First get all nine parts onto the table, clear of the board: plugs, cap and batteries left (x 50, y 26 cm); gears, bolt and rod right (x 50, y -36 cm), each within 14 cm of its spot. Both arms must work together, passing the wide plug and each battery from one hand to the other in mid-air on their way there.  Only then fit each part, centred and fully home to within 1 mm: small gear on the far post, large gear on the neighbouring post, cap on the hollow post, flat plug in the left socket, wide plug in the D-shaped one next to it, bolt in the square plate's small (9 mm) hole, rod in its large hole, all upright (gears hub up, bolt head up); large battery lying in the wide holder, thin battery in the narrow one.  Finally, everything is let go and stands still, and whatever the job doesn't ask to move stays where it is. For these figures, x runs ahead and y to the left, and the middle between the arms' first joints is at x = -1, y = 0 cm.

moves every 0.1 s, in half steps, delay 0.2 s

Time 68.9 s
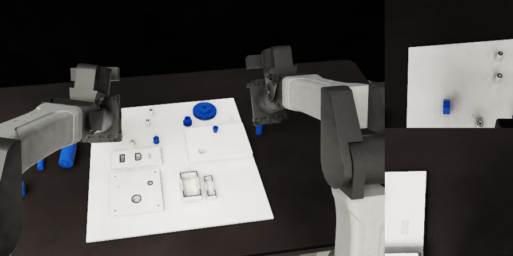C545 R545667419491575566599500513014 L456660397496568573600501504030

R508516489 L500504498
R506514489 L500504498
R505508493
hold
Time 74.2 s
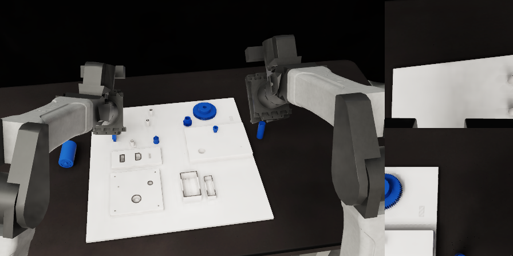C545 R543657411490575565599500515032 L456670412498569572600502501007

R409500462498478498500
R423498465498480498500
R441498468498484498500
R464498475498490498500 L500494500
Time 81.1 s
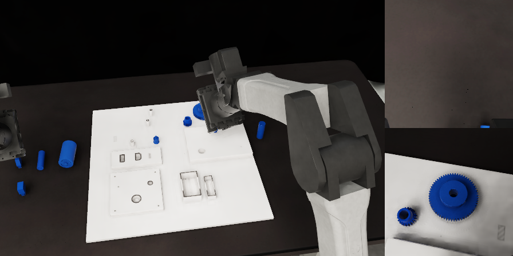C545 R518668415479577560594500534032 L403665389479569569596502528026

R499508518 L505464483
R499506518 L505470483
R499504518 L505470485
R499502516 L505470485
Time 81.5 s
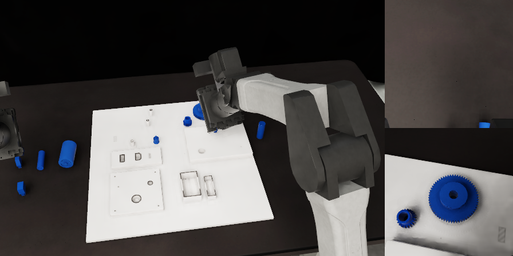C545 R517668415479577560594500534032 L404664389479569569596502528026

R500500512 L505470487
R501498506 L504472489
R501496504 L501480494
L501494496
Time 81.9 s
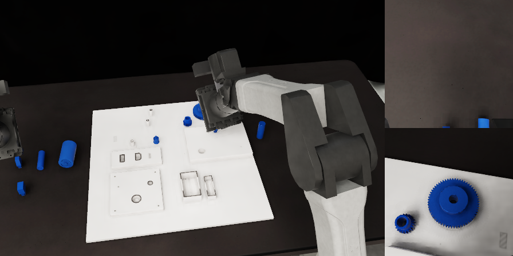C545 R517669417478576561594500533032 L404661387479569569596502528026

L500504498
L500506500
L500504502
L500502502
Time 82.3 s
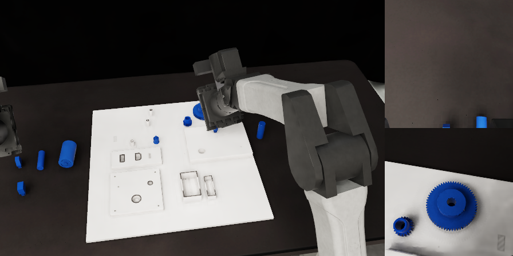C545 R517669418478576562594500533032 L404659386479569569596502528026

hold
L499502504
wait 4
R500500500500500500468
R500500500500500500468
R500500500500500500482
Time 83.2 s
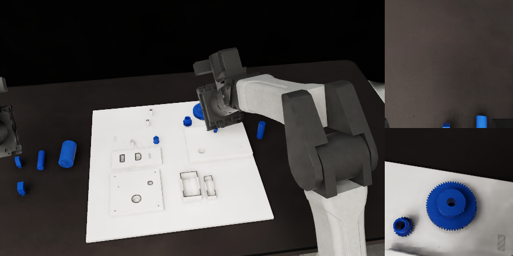C545 R517669418478576562594500533025 L404659386479569569596502528026

R500500500500500500490
R500500500500500500490
R502500500500500500490
L529502508500504500500
L559502511498510500500
L583502514498512502500
R502496500 L603502514496516501500
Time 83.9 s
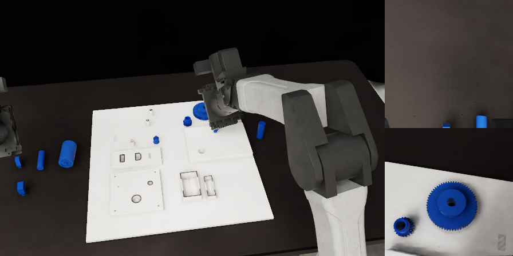C545 R517669418478576562594500533010 L405659386479569569596502528026

R500492500 L604502510494514499500
R500488500 L589502505494510501500
R502480500 L581500503494506501500
R502470500 L582498505493506503500
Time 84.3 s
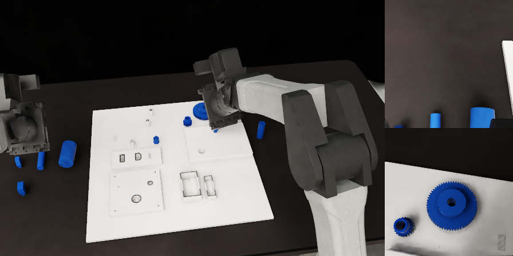C545 R517669418478576562594500533010 L421660389488569571599501515026

R502464500 L582496507493506503500
R502454498 L584498510494506501500
R502446498 L584502508491506502500
R502440498 L580506505491506502500
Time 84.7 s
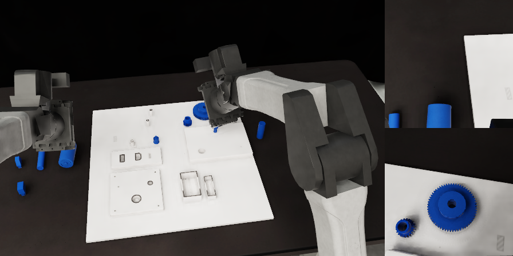C545 R517667418478576561594501533010 L433659390494570571600501508026

R507420497 L583506504491506502500
R512404490500502498490 L585506502491506502500
R516396483498504498490 L583504504491506502500
R543414480496510497490 L582504505491506502500
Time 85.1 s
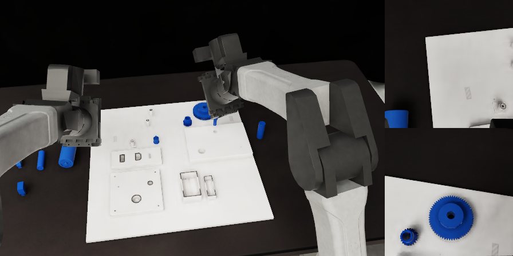C545 R517660420478575563595501532010 L449659393500572570600500499026

R572434477496514497490 L583504504491506504500
R590454474494518497490 L581506503491506504500
R602470477494520499490 L573506500491504504500
R599480474494520499490 L564508498493504505500
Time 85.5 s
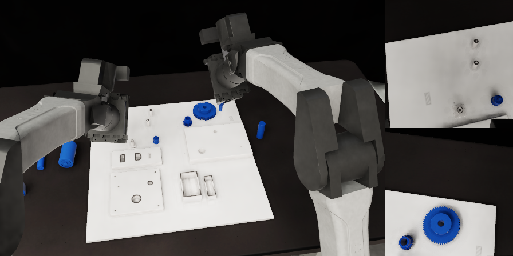C545 R522650422481574564596500529010 L463658395506573568600500491026

R587490470494518499490 L551508498493502505500
R583494471494516499490 L539508497493500505500
R583494473496516499490 L533508498493498505500
R582492477498516500490 L529506497495498505500
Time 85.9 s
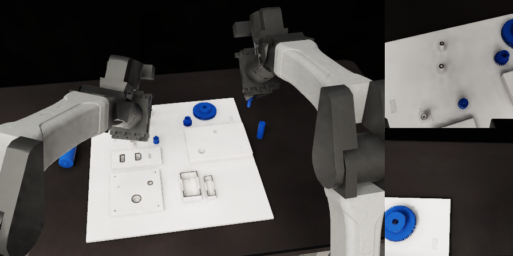C545 R538649423489575565599500517010 L474658395510574566599500485026

R577506478500514500490 L521506496495498505500
R568520484502512500490 L517506495495498505500
R553526488504510501490 L511506494495496505500
R527534495506504501490 L507506495497496506500
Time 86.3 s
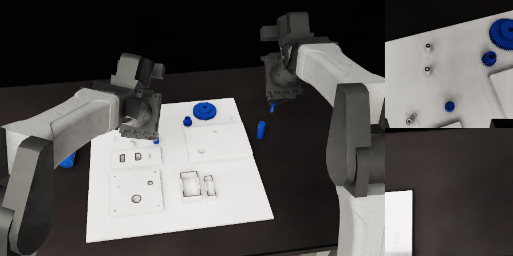C545 R553653421496577564600500506010 L478658396511575565599500483026

R506536499508500501490 L505506495497496504500
R494538501508496500490 L505506495497494504500
R490538500508496500490 L505506495497494504500
R491534502506496501490 L505506495497496504500
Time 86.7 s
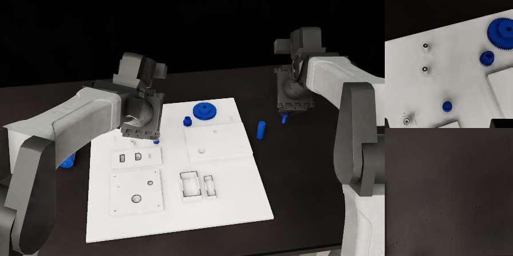C545 R559660420499577563600500501010 L479658396511575565599500483026

R490526500 L505506497
R490524500 L502504498
R491532496
R492540490
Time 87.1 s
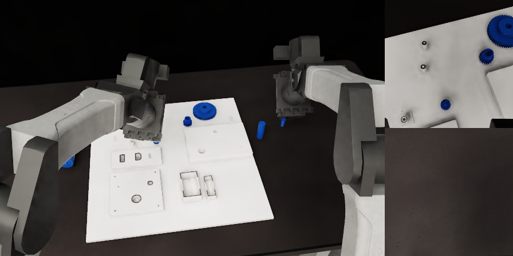C545 R559663421499575566600500501010 L480659395510576564599501484026

R490544488
R490548488496496499490
R490548488494496499490
R490544488494496501490
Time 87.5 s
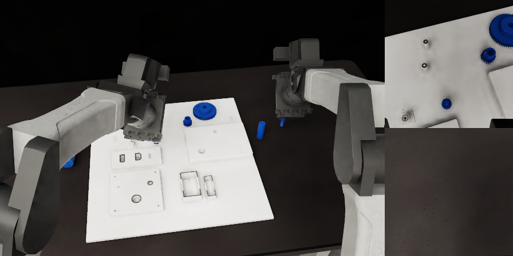C545 R559664421499574567600500501010 L479659395509576564599501485026

R490536488494496501490
R490530486
R490526486
R490526486
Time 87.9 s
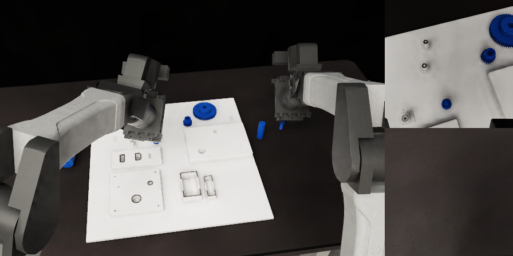C545 R559667421499574567600500501010 L479659395509576564599501485026

R490526486
R492524486
R494516491
R494508497
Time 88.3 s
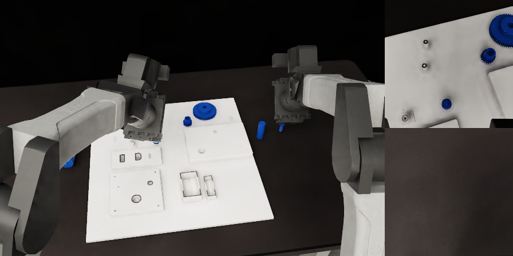C545 R559668421499575566600500501010 L479659395509576564599501485026

R496502501
hold
hold
hold
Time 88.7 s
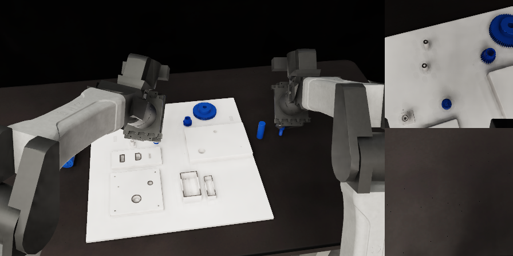C545 R559670420499576565600500502010 L479659395509576564599501485026

hold
hold
R500500498500500500518
R502502498498502500518
R502502498498502500517 L501510527
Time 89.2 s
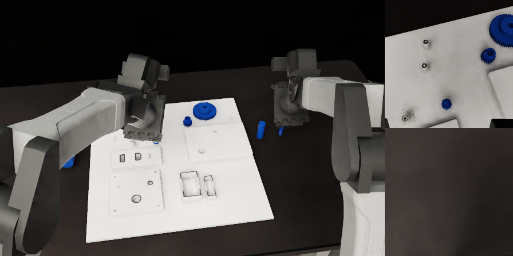C545 R559670420498576565600500502010 L479659395509576564599501485026

L502522551
R501490494 L505540560
R502478490 L501556547
R502476488 L491548525
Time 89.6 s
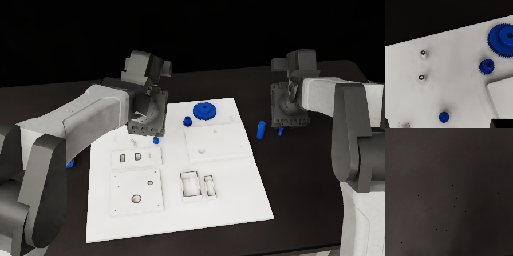C545 R559671420498576565600500502028 L481660401509575566599501485026

R501462482 L490538522
R503452476 L491524525
R503446474 L495514528
R503436474 L496510522
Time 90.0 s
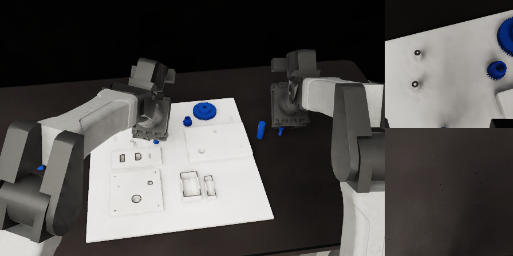C545 R559671419498576565600500502028 L482669405508577563599502486026

R501432476 L497506518
R501434476 L497502518
R503440476 L497498518506502499500
R503444476 L497500518
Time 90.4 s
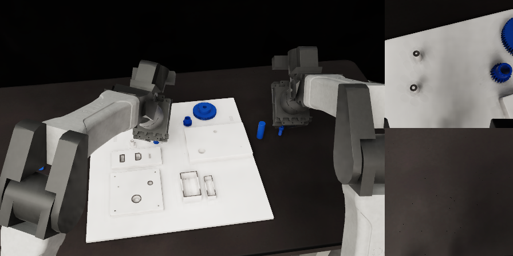C545 R559668418498577564600500502028 L482671406508578562599502486026

R503446476 L495500517
R503446476 L495502517
R502448480 L495500515
R501450484 L495498515
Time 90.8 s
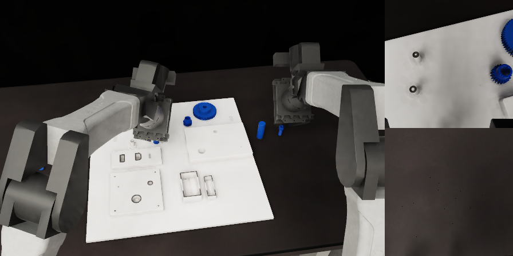C545 R559665416498577564600500502028 L482671406508578563599502486026

R503454486 L495498515
R503456486 L495498515
R502456488 L495498513
R500456488 L496500509
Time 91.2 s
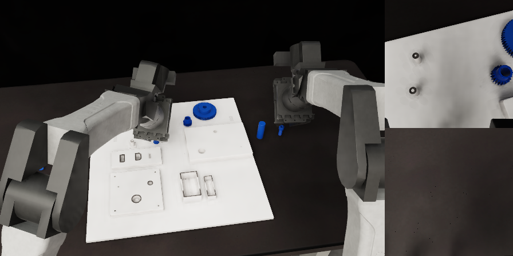C545 R559664416498577563600500502028 L482671407508577563599502486026

R502458490 L499502504
R501470494
R500490498 L504500499
R500506498 L504500499
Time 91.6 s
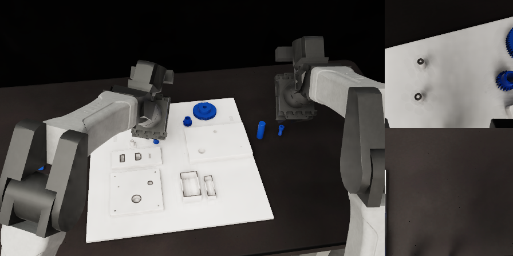C545 R559659414498576565600500502028 L480672408508576565599502486026

R500510498
R500510500
R500508502
R500508502
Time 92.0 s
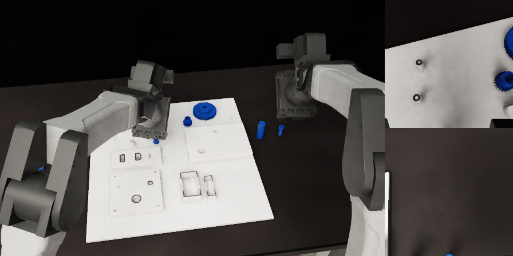C545 R559658414498576565600500502028 L481672408508576565599502485026

R500508502
R500508502
R500508502
R500506502
R500506502
R500506502 L500500498500500500473
R502506502 L500500500500500500473
R502506502 L500502500500500500488
R502506502 L500500500500500500490
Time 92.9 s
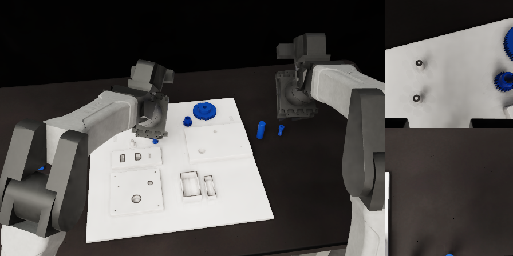C545 R559658414498576565600501502028 L481671409508576565599502485011

R500504502 L500500500500500500490
R502500502 L500500500500500500490
R501498504
R499498504
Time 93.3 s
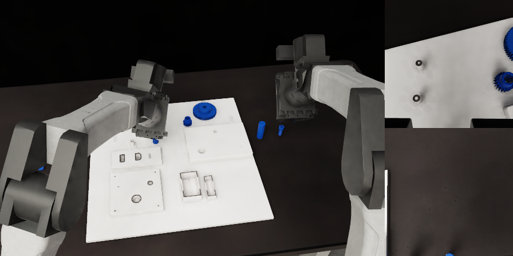C545 R559659414498577564600501502028 L481671409509576565599502485010

R499498504 L500494500
R502496502 L500488500
R502496502 L500472500
R499496504 L500460498
R471492503502492500500 L494438491496498501490
R442488503502484500500 L489422484494496501490
